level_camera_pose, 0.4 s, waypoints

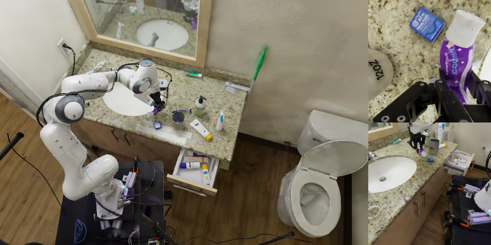R -165 1264 734, 7 98 -21, -76 19 62, 33. Camera 1332, 0 89 45, 100 0 0
R459816433507598479424519562033

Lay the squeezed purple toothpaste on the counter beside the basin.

R471823442508596474423522560000
